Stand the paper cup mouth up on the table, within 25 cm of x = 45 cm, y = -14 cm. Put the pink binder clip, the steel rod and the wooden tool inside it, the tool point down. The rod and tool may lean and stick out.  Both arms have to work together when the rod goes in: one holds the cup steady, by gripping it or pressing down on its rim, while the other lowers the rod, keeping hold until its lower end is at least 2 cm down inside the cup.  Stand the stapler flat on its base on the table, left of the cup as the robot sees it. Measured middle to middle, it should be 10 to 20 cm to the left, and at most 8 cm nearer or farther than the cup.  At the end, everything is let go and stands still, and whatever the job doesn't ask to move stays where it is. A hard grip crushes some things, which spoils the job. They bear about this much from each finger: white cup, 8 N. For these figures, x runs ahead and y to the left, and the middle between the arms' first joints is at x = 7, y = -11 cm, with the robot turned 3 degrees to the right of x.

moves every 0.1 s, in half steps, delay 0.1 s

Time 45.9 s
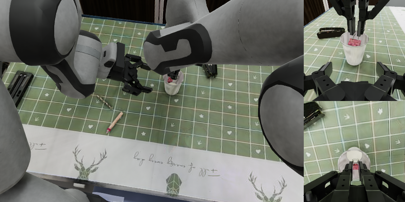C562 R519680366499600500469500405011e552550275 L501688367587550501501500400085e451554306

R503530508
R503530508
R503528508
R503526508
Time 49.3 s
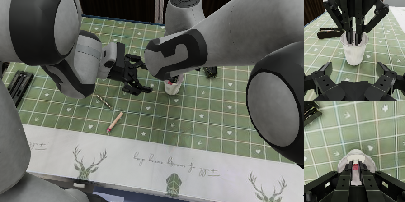C562 R520686367500600500468500405011e551553279 L501688367587550501501500400085e451554306

R500498498500500500506 L496494499502502512460
R500498498500500500506 L493488497504504524460
L492480491505506534465
R500486498 L491472485505508542474
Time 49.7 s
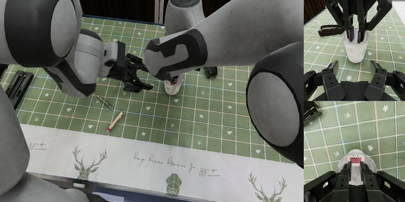C562 R520686367500600500468500405017e551552279 L499688368582557503501503400052e451552302

R500474498 L493466483506508548484
R502444500 L491464481506508550493
R506416499 L491464481506506550500
R504424499 L493474483502504536500
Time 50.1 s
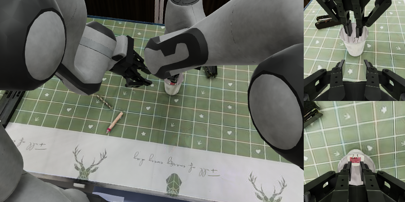C562 R520683367501600500468500405017e551551277 L498684367566575503496508400036e451547293

R522422496 L491478485502504534500
R539426492 L488482486502504534500
R545436491 L488486488501504532500
R561442486 L490482487503504532500
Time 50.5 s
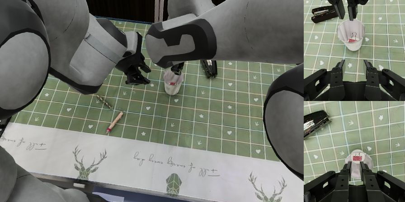C562 R525672368502600501468501405017e553547271 L496681366552585504492509401036e450544286

R570448482 L491480485503506532500
R580452479 L490476486502506534500
R562464480 L494482487500504524500
R564468479 L492478487500504524500
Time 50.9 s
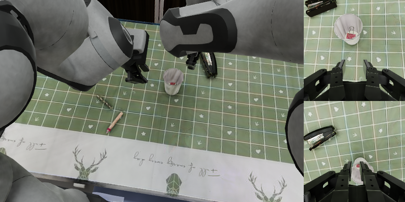C562 R536665368502600500468501405017e555545266 L494678365539592504487510401036e448542282

R565470479 L488478486500506526500
R576470480 L483474484501508530500
R562474482 L488478488502504524500
R566472481 L485478484500506524500
